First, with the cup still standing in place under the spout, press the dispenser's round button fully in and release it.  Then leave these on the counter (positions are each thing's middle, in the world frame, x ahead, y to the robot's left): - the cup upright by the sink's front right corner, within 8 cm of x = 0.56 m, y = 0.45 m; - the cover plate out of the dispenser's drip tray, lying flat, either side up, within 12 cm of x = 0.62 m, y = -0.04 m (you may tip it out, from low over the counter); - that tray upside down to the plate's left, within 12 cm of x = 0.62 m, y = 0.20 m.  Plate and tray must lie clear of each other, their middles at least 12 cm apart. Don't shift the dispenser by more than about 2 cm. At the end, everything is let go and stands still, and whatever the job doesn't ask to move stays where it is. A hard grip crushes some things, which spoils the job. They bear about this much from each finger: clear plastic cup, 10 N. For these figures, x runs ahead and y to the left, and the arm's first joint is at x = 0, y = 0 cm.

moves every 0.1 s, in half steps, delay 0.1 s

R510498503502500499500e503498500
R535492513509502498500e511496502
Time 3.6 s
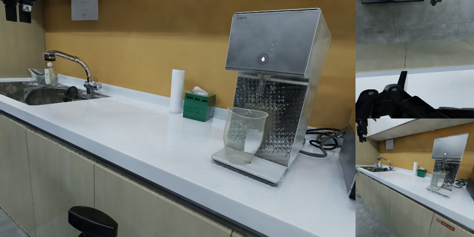C516 R404497394495600503422494562084e367434279

R577484529518506497500e525492503
R630478542525510493500e543486507
R679476547533512490500e558482511
R718476545538514487500e574478514
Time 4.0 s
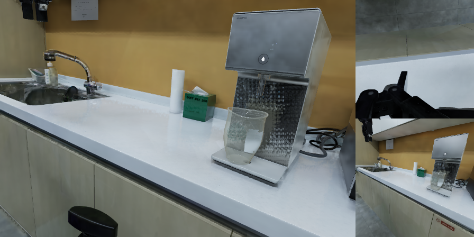C516 R419494399499599515425489565084e371433279

R751478535538518481500e583478517
R776484519537520477500e589480521
R792492497534522472500e591482524
R705496495521514479500e566488520
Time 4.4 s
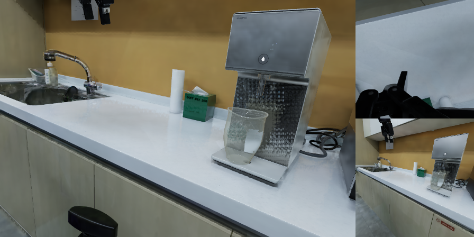C516 R461492401514593535432483571084e381431281

R707502475518514474500e563490520
R718502457517516467500e563492520
R748506427517520459500e567494519
R749514398511520459500e567496519
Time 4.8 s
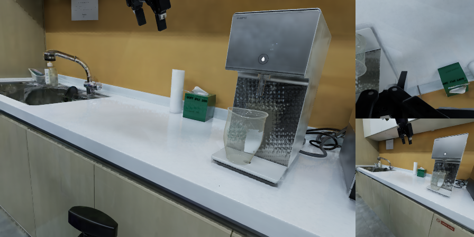C516 R494492394532585542438485577084e390430283

R725516386506518458500e563498520
R690512390500514460500e553498520
R651506405498510464500e545498519
R614500426495506471500e533498517
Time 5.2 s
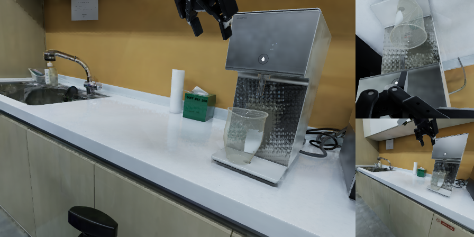C516 R528496372553574540445494584084e398430285

R576496452496502478500e524498515
R544492479496500485500e516498511
R523492497496498491500
R514492505498496494500
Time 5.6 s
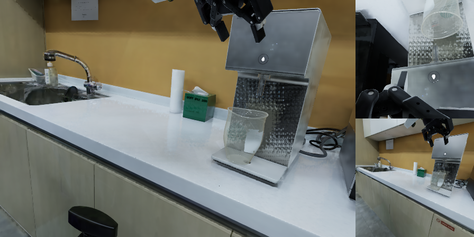C516 R534496368558572538446498584084e400430286

R512492506
R512492503
R511492502
R508494501
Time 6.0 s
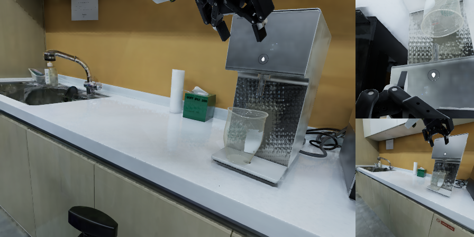C516 R535496368559571539446499584084e401430286

R506496501
hold
hold
hold
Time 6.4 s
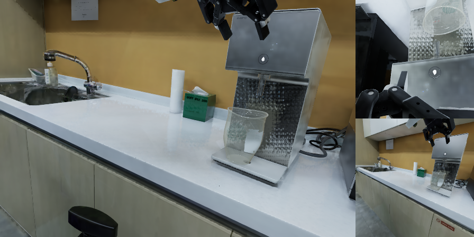C516 R535495368559571539445500584084e401430286

hold
hold
R503506500500502500472
R506510501500502500472
R508514501500502500475
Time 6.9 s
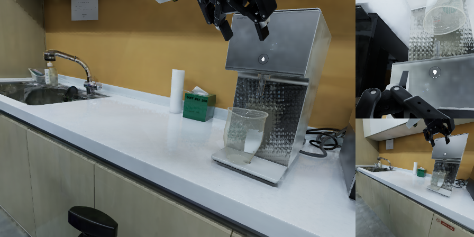C516 R536495368559571539445500584071e401430287

R510518503500500500485
R511518504500500500495
R510514503
R510512503501500502472
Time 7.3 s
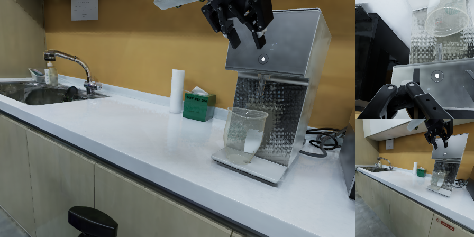C516 R537498368560570538445501584055e403430288

R510512503501502502472
R511514504501502502473
R511516504501502502482
R512516506501502502492
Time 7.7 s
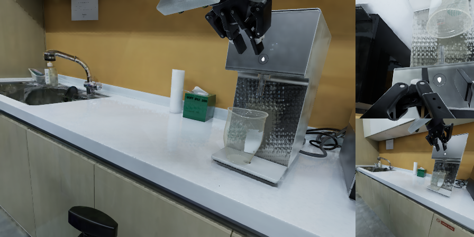C516 R538500369560571538445501584027e404429290

R511512504
R511510504501500502472
R512510506502500503472
R513512508502500503476
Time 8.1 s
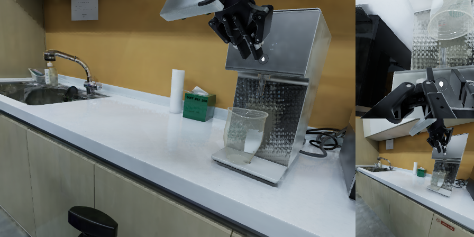C516 R540502369560571538445502584014e406429291

R514512509502502503486
R513510508503502500495
R513508510
R512506513
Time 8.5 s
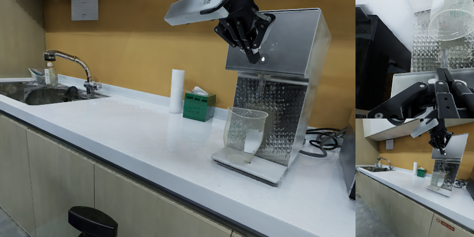C516 R542504370560571538445501584000e408429293

R514504515
R515502516
R514500515
R514500515
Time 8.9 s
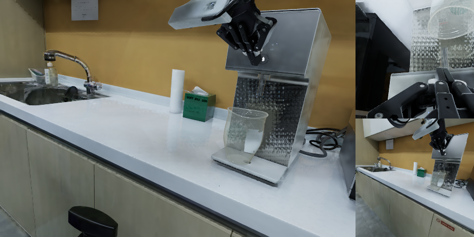C516 R544504373560571538445501584000e410429296

R514500515
R511500512
R511500512
R512498513
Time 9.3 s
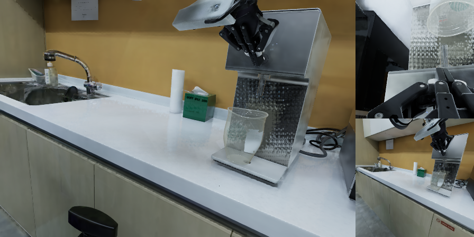C516 R545504374560571538445502584000e412429298

R511498514
R511496514
R511492514
R507492510
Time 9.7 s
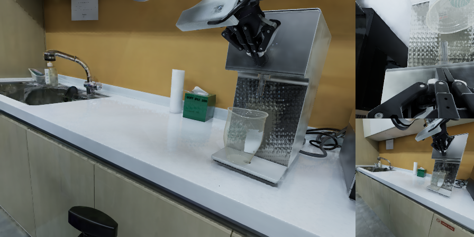C516 R547504376560571538445502584000e413429300

R500500500500500500500
hold
hold
hold
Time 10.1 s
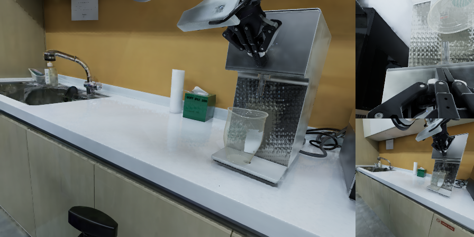C516 R547504375560571537445502584000e413429300

R490498493504500502500
R483496485505500504500
R465502471505504504517
R448510462506506501517
R433530471506518498527
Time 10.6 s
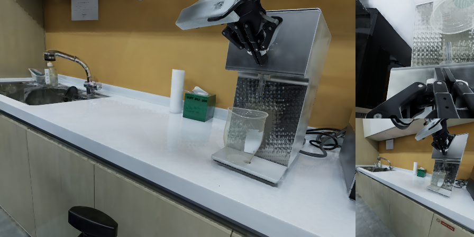C516 R545504372561570536447503584012e410429300

R431536482508524494518
R438546494508524497510
R457544500505524496514
R468548501503524498513
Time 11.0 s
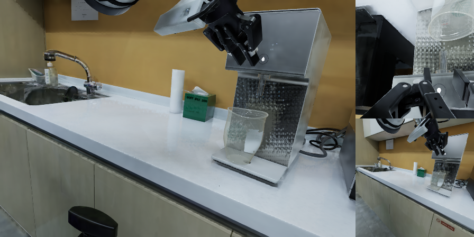C516 R537506371568566532454504589033e403427302

R477548500503520500510
R477546503504520502500
R478542504507520502500
R483534498506522498500
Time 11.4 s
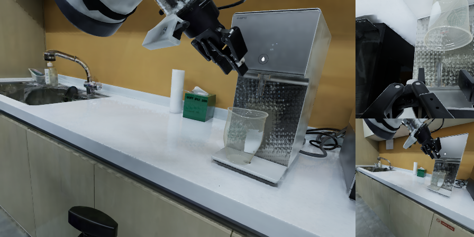C516 R532512373571566527461505592044e401426309

R483538498505528496512
R489534496506530495512
R481544505506540491510
R473552518506546485513
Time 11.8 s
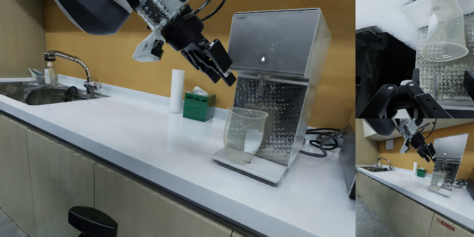C516 R528519373575563518474505596056e401426313

R467560530507550482512
R466564544507550482517
R470570550505550484509
R481556537505540486500
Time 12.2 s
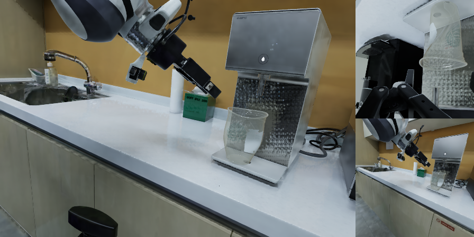C516 R523528381583556501495504600073e402426318

R485560537504538489505
R491556532506538491505
R497552532504538489500
R499538526504528492500
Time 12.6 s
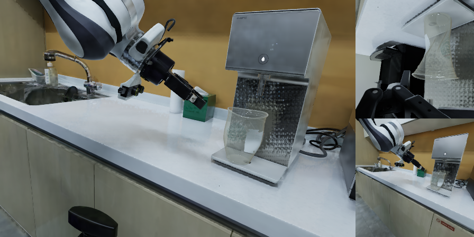C516 R521534386585552490510503599078e405428324

R501536524504524492505
R502532516504524495505
R501528514504524495500
R498526514504522495500
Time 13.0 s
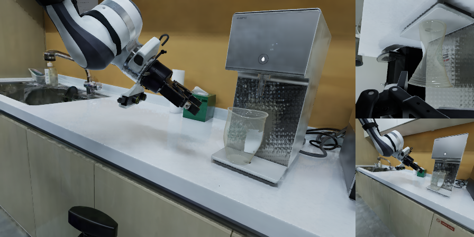C516 R521539391585550483518502598083e409430331

R497524512504518495500
R496522508502518496500
R498520504502518496500
R495518504502518496500
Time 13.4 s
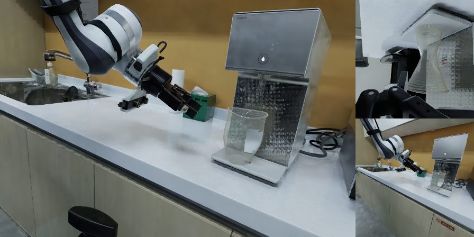C516 R520541394585548479523501597083e412432335

R495518504502516496500
R496516501503514498500
R496512495502512499500
R496508491502510499500
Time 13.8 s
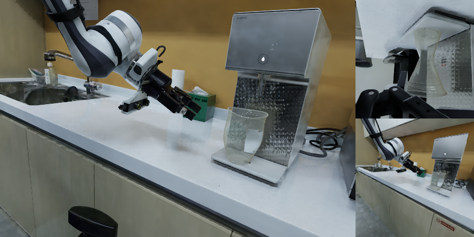C516 R520543396585547477526501597083e413434338

R496504488502510499500
R494504489502510499500
R494504489502508499500
R494504492502506499500
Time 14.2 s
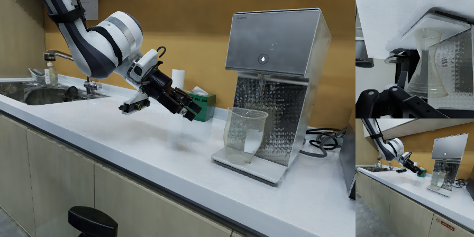C516 R520543395585547475528500596083e414434338

R495504494
R498504494
R499502496
R499500496
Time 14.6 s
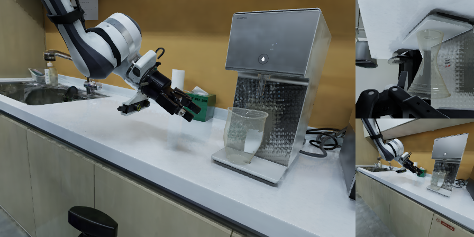C516 R520544395584547474530500596083e414434338

hold
hold
hold
hold
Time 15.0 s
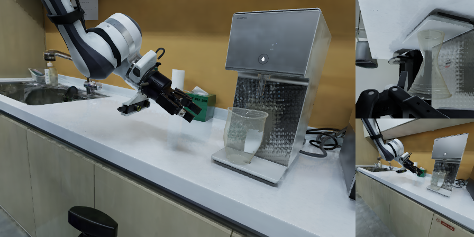C516 R520544394584547474530500595083e414434338

hold
R522516489
R544534479
R562550473
R581558474
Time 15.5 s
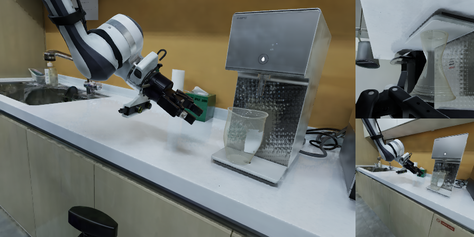C516 R523546391584547472531500595083e416435339

R590560479
R583550490
R580536497
R572524503
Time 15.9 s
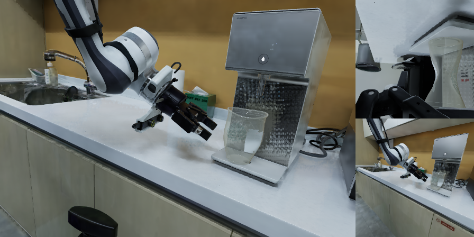C516 R533553385584547471532501595083e422439341

R568516506
R552510508
R546508508
R540508507498494501500
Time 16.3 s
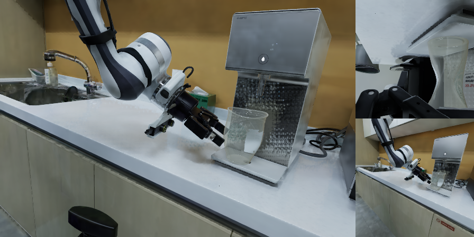C516 R540554384584547471532500595083e426442343

R539508505498494501500
R539508505498494501500
R536508505498492501500
R536506505497492502500
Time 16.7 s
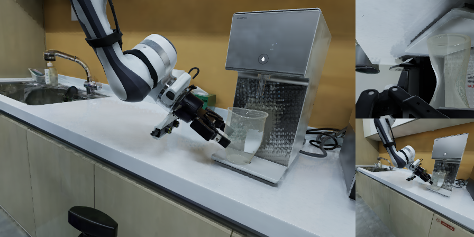C516 R543555384584547471533499594083e428443343

R535506506497492502500
R532506506497492502500
R526506508497492502500
R522506509497492502500
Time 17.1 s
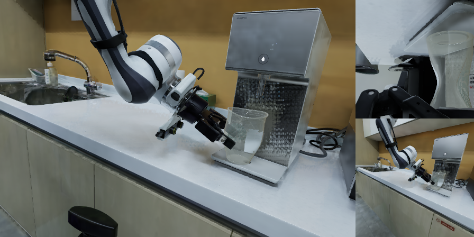C516 R546555383583547471533499594083e429444343

R517504509497492502500
R514504509497492502500
R514504509496492501500
R513504508496492501500
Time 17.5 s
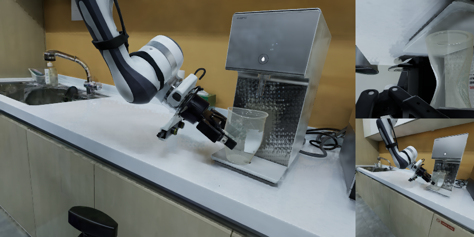C516 R546555384583547472533499594083e429444343

R512502506496494501500
R509502506
R505500506
R499500506
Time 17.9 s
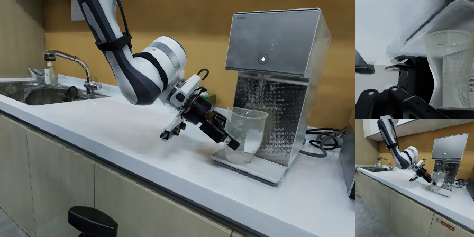C516 R548556384584547473530501595083e430445344

R498500504
hold
hold
R499498496
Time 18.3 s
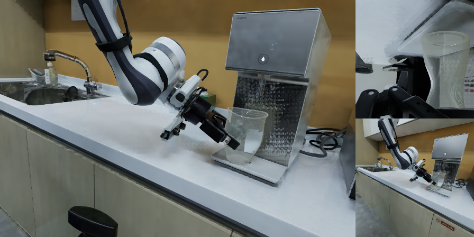C516 R548556385584547473530501595083e430445344

R499498496
hold
R497498500503500500470
R497498500504500499470
R497498500504500499474
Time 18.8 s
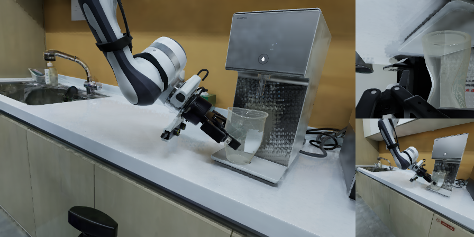C516 R548556385584547473530501595070e430445344

R496498501504500499484
R496498501503500500493
R496498498
R496498498
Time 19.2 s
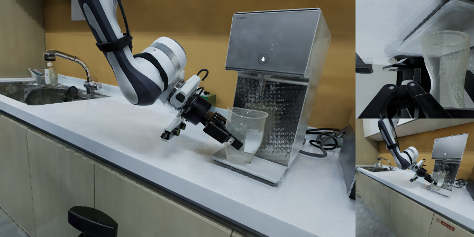C516 R548556385584547474530500595054e430445344

R496498498
R498496497
R498496497
R498498497
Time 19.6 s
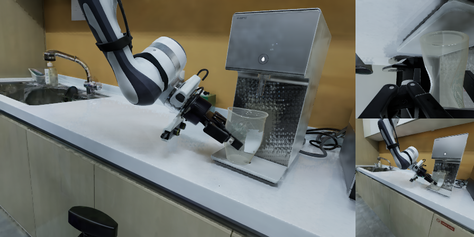C516 R548555385584547474530500595054e430445344

R498498497
R498500497
hold
hold
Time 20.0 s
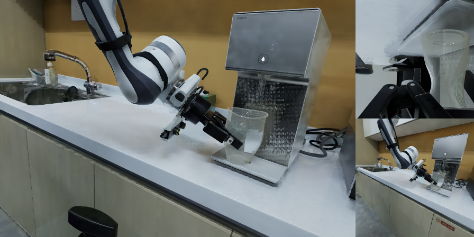C516 R548555385584547474530500595054e430445344

R500482500
R500464500
R500446500
R499436498
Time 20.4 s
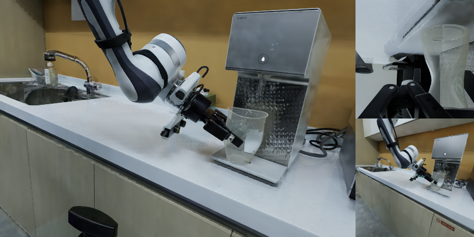C516 R548552385585547474530498595054e428443343

R475440504
R455450507
R452468509
R431460518495502504500
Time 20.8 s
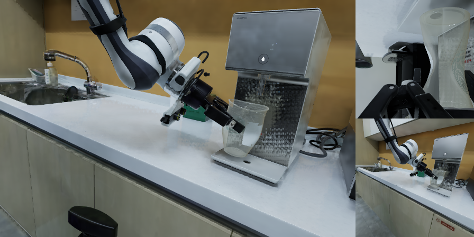C516 R546543386585547476529497596054e424439340

R416446521494502502500
R431454515494504502500
R451464505493504500500
R474482495493504500500
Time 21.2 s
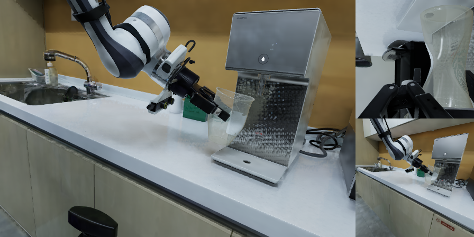C516 R536537390585548477528497596054e418435337

R489494488493504500500
R494498489493506500500
R497498492493506500500
R498498497494504502500
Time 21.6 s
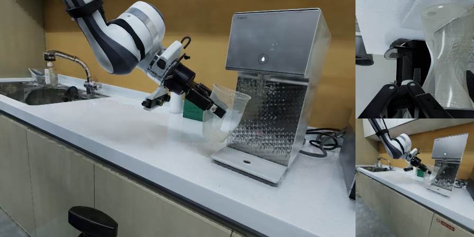C516 R535537388584547475529499596054e416434336

R498498504
R499498506
R502496506
R504496505
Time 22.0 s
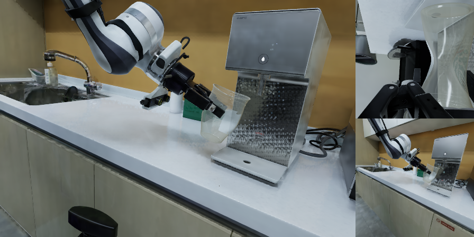C516 R534537388584548473530501595054e416434336

R505498504
R504498502
hold
hold
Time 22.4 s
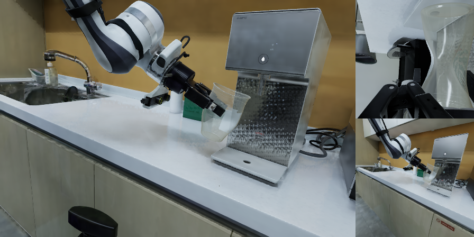C516 R535536389584547473530500595054e416434337

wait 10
R497504512500498500500e501502504
R479506549499492498500e498504514
R452508602500480497500e491506527
R416510664499468496500e481510545
R375512719501458494500e469514559
